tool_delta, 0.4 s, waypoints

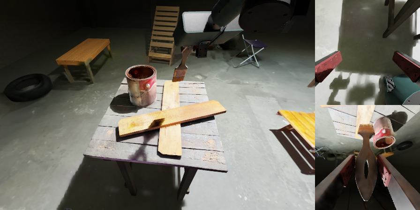R 106 160 455, -17 67 72, -97 -1 -22, 35. L -412 860 119, -1 90 44, 100 2 -2, 86. Base. Camera 553, 0 67 74, 100 0 0

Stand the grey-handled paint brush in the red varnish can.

R501501500500500500465 L500500500500500500500 B516489520
